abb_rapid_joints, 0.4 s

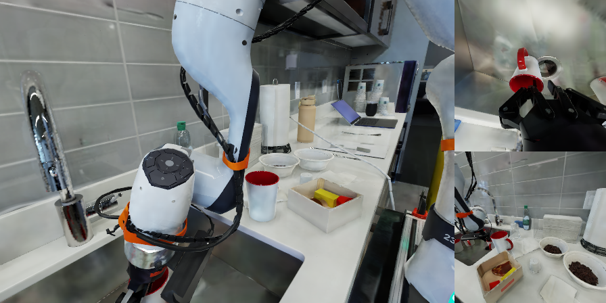R joints 36 40 -6 -119 -98 176 103, 468 331 -67, 38 8 -92, -41 91 -10, 35. Camera 92 452 354, 65 -70 -31, -74 -67 -4
MoveAbsJ [36.1,39.9,-6.4,-118.7,-97.7,176.4,103.3], vmax, fine, tool0;
g_MoveTo 35.4;

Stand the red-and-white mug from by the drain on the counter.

MoveAbsJ [35.2,43.0,-6.2,-115.6,-99.6,177.6,105.1], vmax, fine, tool0;
g_MoveTo 36.1;
